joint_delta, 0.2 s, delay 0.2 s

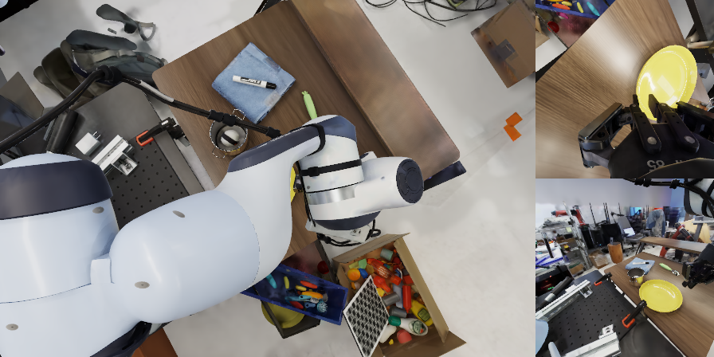R joints -37 46 19 -94 -7 117 -64, 550 -180 73, -30 25 -92, -68 63 39, 22. Camera 429 -213 906, 7 12 -99, 86 -52 0

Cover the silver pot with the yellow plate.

R499531505536500474474500
